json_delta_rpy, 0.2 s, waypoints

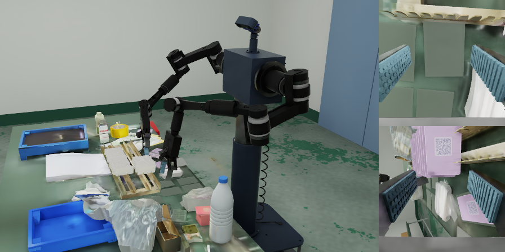R 539 -69 83, 18 87 -45, 0 -46 -89, 62. L 514 157 46, 24 2 -97, 9 -100 0, 69. Camera 954 1670 866, -33 -88 -34, -94 35 0

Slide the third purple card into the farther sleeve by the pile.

{"right": {"position": {"x": 1.3, "y": 14.2, "z": -7.6}, "rotation": {"roll": 1.0, "pitch": -0.5, "yaw": 1.0}, "grip": 0.75}, "left": {"position": {"x": 0.2, "y": -1.7, "z": -9.4}, "rotation": {"roll": 0.8, "pitch": -5.8, "yaw": 0.1}, "grip": 0.83}}
